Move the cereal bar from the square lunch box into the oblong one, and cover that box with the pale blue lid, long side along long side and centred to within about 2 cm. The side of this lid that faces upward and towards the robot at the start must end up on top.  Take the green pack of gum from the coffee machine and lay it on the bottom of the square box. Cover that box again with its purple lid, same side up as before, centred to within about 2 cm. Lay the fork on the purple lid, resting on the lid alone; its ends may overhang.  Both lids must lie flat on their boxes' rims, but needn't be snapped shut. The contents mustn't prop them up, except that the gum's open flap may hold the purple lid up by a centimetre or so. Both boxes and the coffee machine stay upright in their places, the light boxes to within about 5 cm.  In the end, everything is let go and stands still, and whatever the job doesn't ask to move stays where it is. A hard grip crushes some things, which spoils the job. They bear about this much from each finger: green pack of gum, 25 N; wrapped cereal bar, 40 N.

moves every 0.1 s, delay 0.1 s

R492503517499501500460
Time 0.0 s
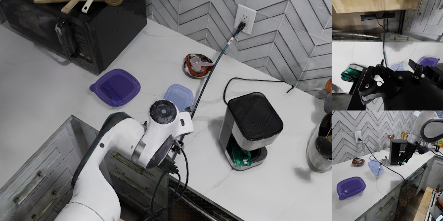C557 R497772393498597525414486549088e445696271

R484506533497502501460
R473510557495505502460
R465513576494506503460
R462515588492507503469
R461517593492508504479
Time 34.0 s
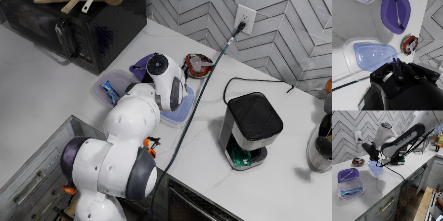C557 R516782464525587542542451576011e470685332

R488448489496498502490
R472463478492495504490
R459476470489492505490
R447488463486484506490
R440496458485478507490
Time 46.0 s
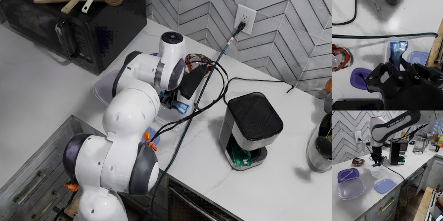C557 R505787444502600499455500411041e470686335

R498503505502497502490
R498500506502497502490
R498500506501497502490
R498499505501497502490
R499499505501498502490
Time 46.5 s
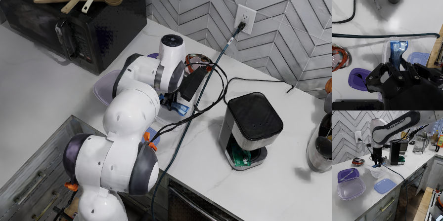C557 R505788444501600500456500410041e470686335

R499499505
R500499504
R501500503
R501500503
R500500503
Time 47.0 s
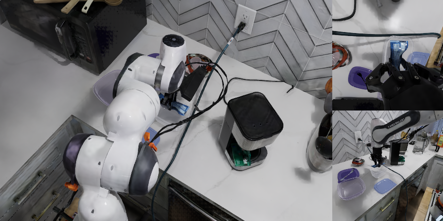C557 R504788444500600501457501410041e470686335

R500501503
R499501502
hold
hold
hold
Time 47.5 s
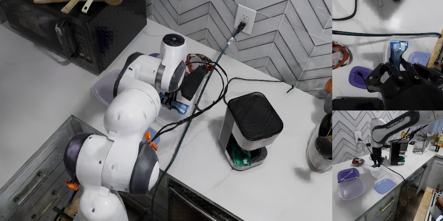C557 R504788445500600501458501409041e471686336

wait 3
R498507493500504500490
R495515488500507500490
R495527488500507500490
R496537491500506500490
R497537494501504499490
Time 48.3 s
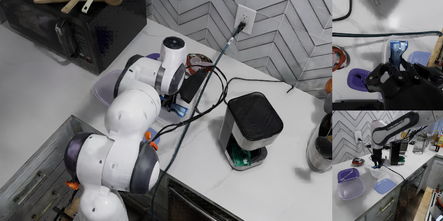C557 R504792444499600500455499411041e471687336

R498534496501503499490
R499527498
R499520498
R500512498
R500506498
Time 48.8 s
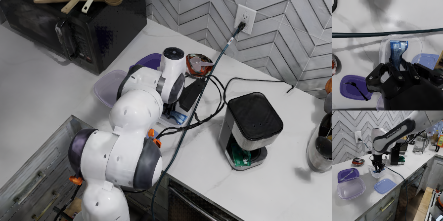C557 R503802443498600499453499412041e472688339

R500503498
R500502498
R500502498
R500502498
R499502497
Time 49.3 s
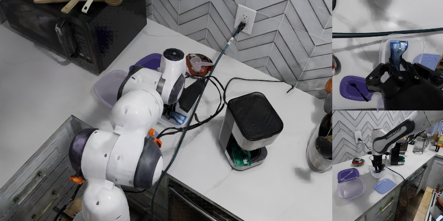C557 R504803443498600500453499412041e473688340

R499501497
R499499497
R500498497
R500498497
R501498498
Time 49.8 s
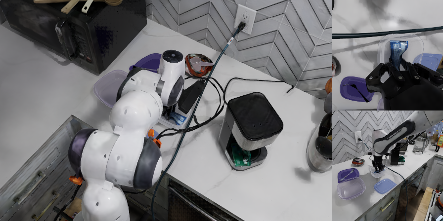C557 R503804443499600501452500413041e472688339

R501498499
hold
hold
hold
hold
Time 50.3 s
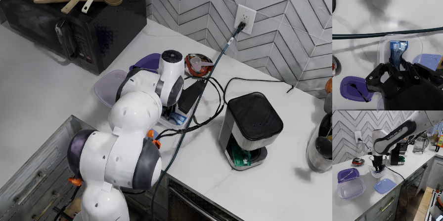C557 R503803442500600501452501412041e472687338

hold
R500499500500500500514
R500498500500500500508
R500490500500500500508
R500482500
R500468499
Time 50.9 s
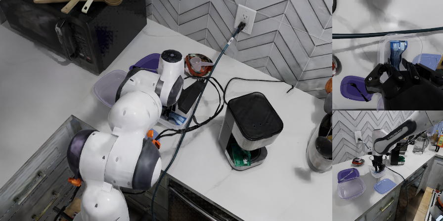C557 R503802443500600501452501412049e472687338

R500458497499501501500
R500458486500508504500
R501462475502514507500
R503473459505523511540
R505482445507529514540
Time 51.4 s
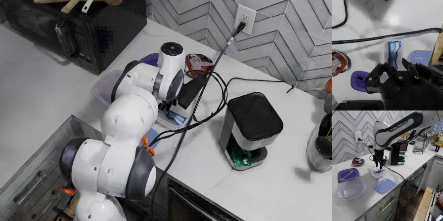C557 R504790440499600504445503416050e468685330

R509491436510533514538
R511495433513535514528
R514497435517535512517
R516499436519534511508
R521499438520533510500
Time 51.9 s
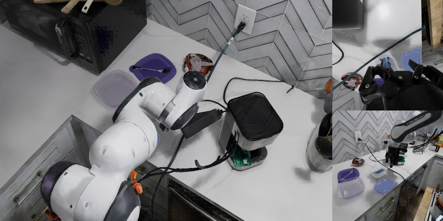C557 R510788420488597519416500445089e461683311

R525500440522531509500
R532499442523527508500
R538499445525523506500
R547499449525515505500
R554499453526509504500
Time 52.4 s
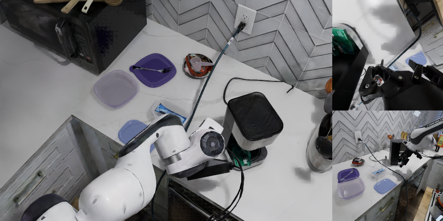C557 R522789400490589544402500478089e454686292

R564498460525504503500
R572497467523501502500
R578497479519499501500e552490525
R585496489515497501500e562486549
R584497498509497500500
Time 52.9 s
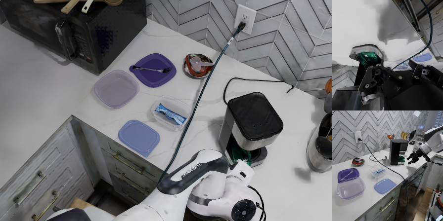C557 R545789382491570571401499489089e461688284

R580500503503497498500
R566501508500496497500
R553501510499496497500
R537501509499496497500
R526499506500497497500
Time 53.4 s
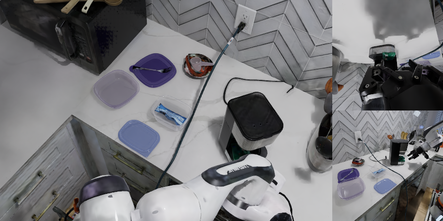C557 R566789382490566574401498489089e475684299

R518497504501497497500
R514495503502498497500
R512493502503498498500
R511493503503498498500
R510495502502498498500
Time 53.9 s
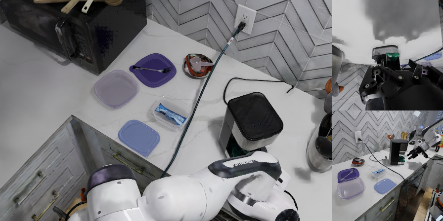C557 R569790383490568573401498488089e478684305

R507498502
R503500502
R500501501
R499501500
hold
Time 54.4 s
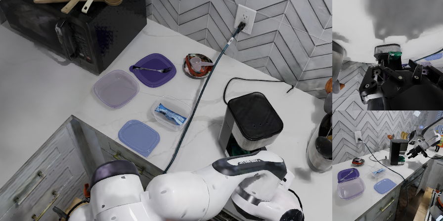C557 R571789383490567574401500486089e479684307

hold
hold
hold
hold
hold
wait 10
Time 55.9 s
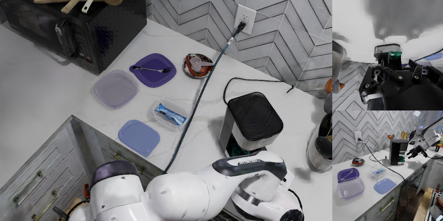C557 R571788383490566574401500486089e479684307

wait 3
R498504506499503500500
R496507513499505500500
R495512520499506500500
R496516525499505500500
R498519525499504499500
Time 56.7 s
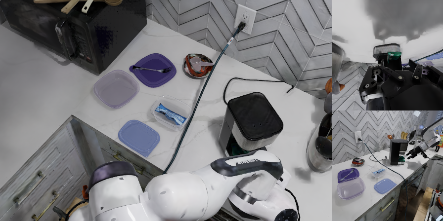C557 R569790386491565575401499489089e479684307

R500522524498502499500
R503522520497501498500
R505522516496501498500
R506517511496500497500
R507513508496500497500
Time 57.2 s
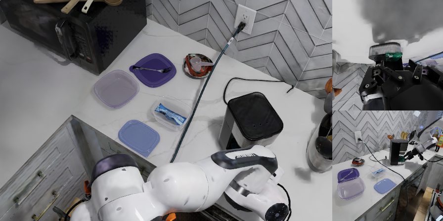C557 R567794392491564576400498491089e480684312

R508508506497500497500
R509506505497501497500
R509505505497500497500
R509505505497500497500
R507505505497500497500
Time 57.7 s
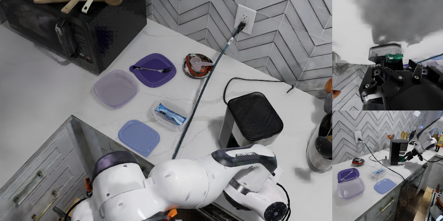C557 R567796393492565576400498491089e481684314

R505505504
R503504502
R501502500
R501500499500500500467
R500498499501500500467
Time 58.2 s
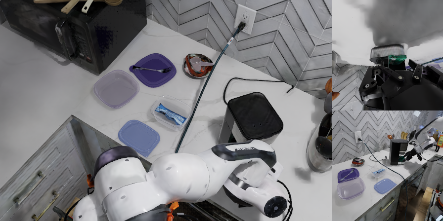C557 R569798394493567574400500491087e481685317

R500498499501500500470
R499498499501500501481
R499498498501500501491
R499498498
R499498498
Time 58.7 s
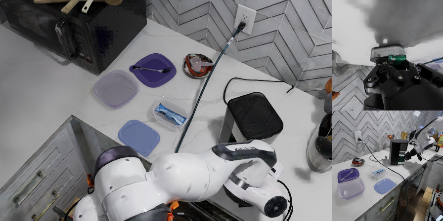C557 R569797394494567574400501491057e482685317

R499498498
R499498499
R498498499
R498498500
R498498500
R498499500
hold
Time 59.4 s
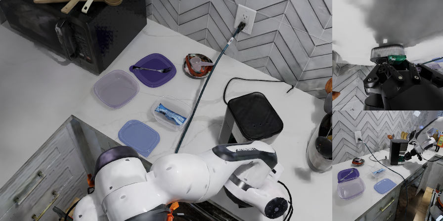C557 R569797394493567574400500491057e482685317

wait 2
R500491493
R500482486
R493471472
R484462460499499500500
R462462466499498500500
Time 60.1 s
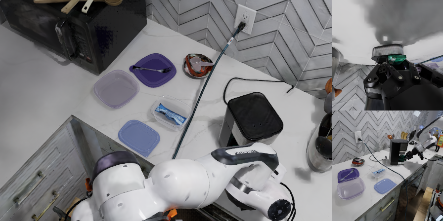C557 R570795391493567574400500490057e481684313

R443466477499496500500
R449476491
R465487499
R483496500
R493503500498502499500
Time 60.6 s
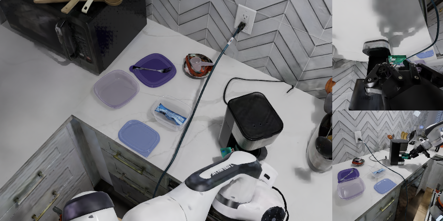C557 R557783382488567574401500484057e468686290

R498506499497502499500
R500507499496503499500
R500505500497502499500
R500502500
hold
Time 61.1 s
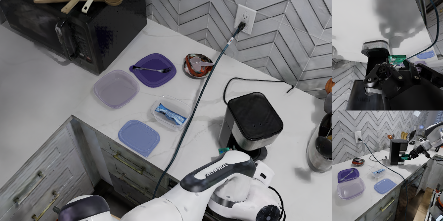C557 R556784382490568573401500486057e467686288

hold
hold
hold
hold
hold
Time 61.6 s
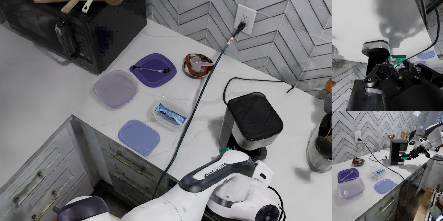C557 R556784382490568572401500487057e466686287

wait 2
R482498504499498500500
R464495507498496500500
R440492515497494500500
R425489521497493499500
R417487528497492498500
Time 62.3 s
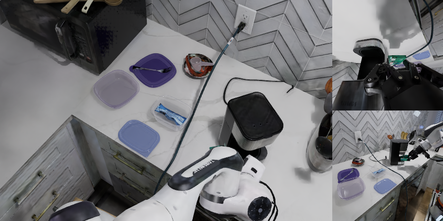C557 R548784384487570570402499483056e463687285

R416487532497492498500
R418488536497492498500
R421490540497493498500
R424491546498493499500
R424491552498492500500
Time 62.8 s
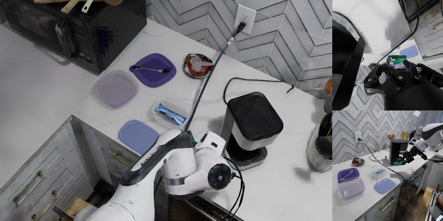C557 R515779397481575563404501470056e451692276

R426492558499492501500
R428492562499492501500
R431494566498492501500
R434495571497492502500
R438497577497492502500
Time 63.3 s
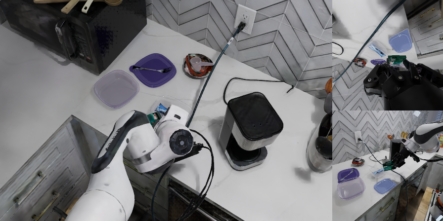C557 R488776415477577559408503461056e453691277

R440499582497493502500
R443504586496493503500
R444508589496493503500
R447515592497494503500
R449521595498495503500
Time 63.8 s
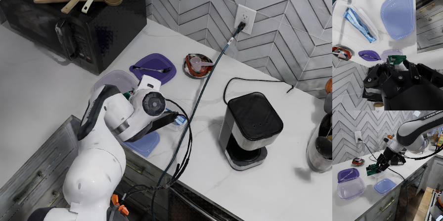C557 R467773439474579555412504452056e459685297

R454536592498497504500
R459548588498498504500
R470561570498499504500
R480569553499499503500
R488564535
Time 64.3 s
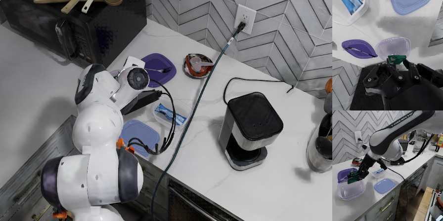C557 R452785464471580553413502450056e462684326

R493556523
R494542516
R493532512
R493524511
R493521509
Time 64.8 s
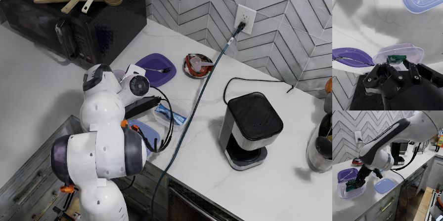C557 R452801469471580552413501450056e463688341

R493516509
R493513508
R493510508
R494509508
R494509507
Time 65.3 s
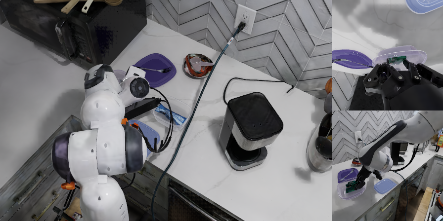C557 R451803469470580552413501450056e463689343

R494509507
R495509506
R496507505
R498504504
hold
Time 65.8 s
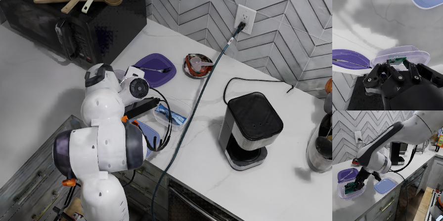C557 R450805471469580552414501449056e463690345

hold
R502499498
R502498498
R502498498
R501498498
R501498498
R500498498
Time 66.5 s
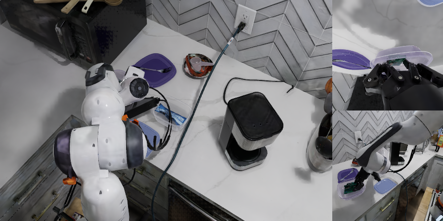C557 R450806472469580552414501449056e463690347

R500498498
R499498498
R499498498
R499498498
R500499498
R500499498
R500500497
R500501497
R500501497
R500501498
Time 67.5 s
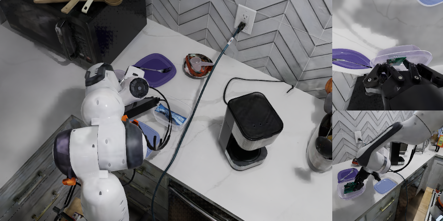C557 R450805472470579553414501449056e462690346

hold
hold
hold
R500498500500500501511
R499497500500500501511
R499489500500500501510
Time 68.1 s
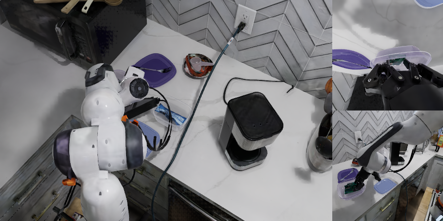C557 R450806471470579553414501449063e462690346

R499481500
R502467500498500500500
R505457500496500500500
R518458504491500498466
R530463509486500496466
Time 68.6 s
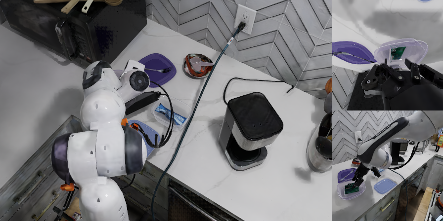C557 R451796472470580552415502448066e463688342

R545475517481501494469
R556486525479502493479
R560497529478512494490
R559507534479520494500
R553514535480531496500
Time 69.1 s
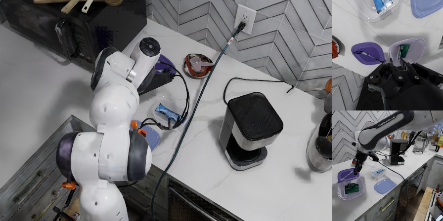C557 R468785474478592534413498451034e466688342

R547517534481538497500
R542518533483543499500
R538517531484546500500
R535518529485547501500
R533518527486549502500
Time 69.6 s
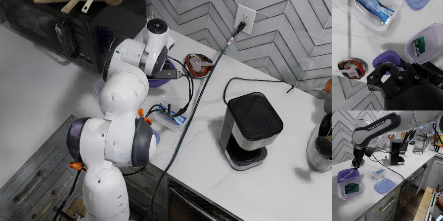C557 R484788481492598519400492498034e468695354

R532520526488549503500
R531522526489549503500e510536543
R527523523491544503500e511535539
R523524521492539504500
R519525518494530503500
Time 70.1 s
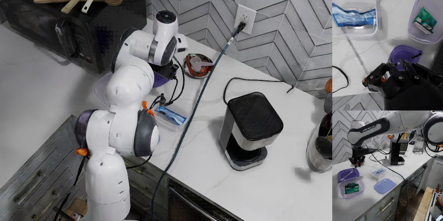C557 R493792486495599511414491550034e469702364

R515524515495522503500
R508519513497514502500
R504514511498508502500
R501510509498505502500
R500508508499504502500
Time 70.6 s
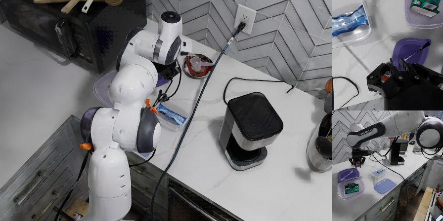C557 R498797489496600507430492571034e471707370

R500508507499503502500
R501509507499503502500
R501509506
R501507505
R500504504
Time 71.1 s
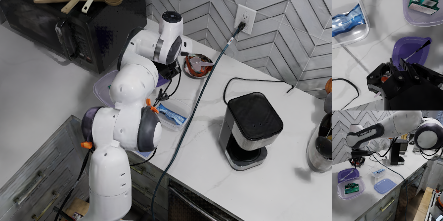C557 R498798490495600507432492573034e471708371

R498500502
R498498501
R498497499
R499498499
R499499498
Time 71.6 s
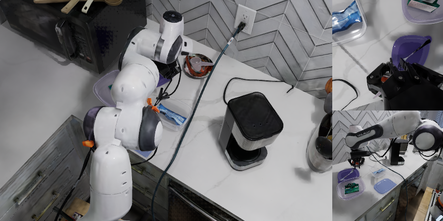C557 R498799491495600506432492573034e471710373

R499499498
R499499498
R500499497
R500499497
R500499497
R500499497
R500499497
R500499497
R500500497
R500500498
R500501498
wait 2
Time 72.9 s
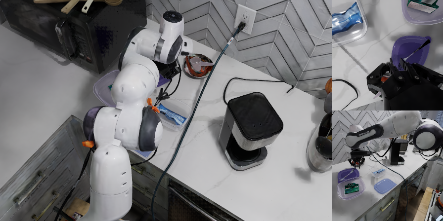C557 R498799491494600506432492573034e471710372

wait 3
R500511501500501499500
R500521500500502499500
R500527501
R500529504
R500525506
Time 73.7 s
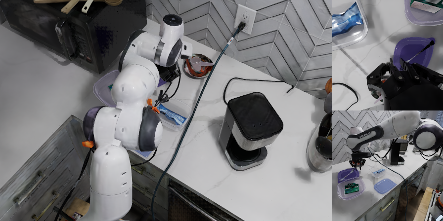C557 R498803489494600505433492574034e471710372

R500521508
R501515509
R501510509
R501507509
R501505509
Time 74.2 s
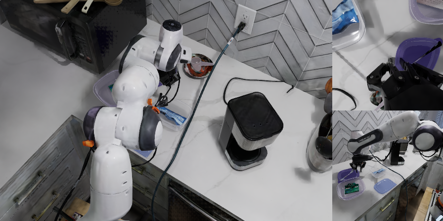C557 R498808488494600505433493574034e471711373

R501505509502502499466
R501505509502502499466
R501505508501501500469
R500504506501501500480
R500505504500500500485
